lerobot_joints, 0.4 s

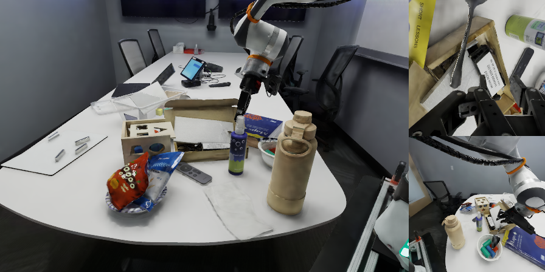R joints -13 30 -13 -106 38 110 -73, 543 -124 128, -9 57 -82, -40 73 55, 34. Camera 78 566 448, 61 -67 -43, -73 -68 2
{"j1.pos": -12.7, "j2.pos": 29.9, "j3.pos": -13.2, "j4.pos": -106.3, "j5.pos": 37.8, "j6.pos": 110.0, "j7.pos": -73.1, "grip.pos": 39}

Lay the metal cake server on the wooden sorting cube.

{"j1.pos": -2.5, "j2.pos": 19.6, "j3.pos": -18.2, "j4.pos": -120.8, "j5.pos": 25.9, "j6.pos": 128.0, "j7.pos": -58.1, "grip.pos": 40}
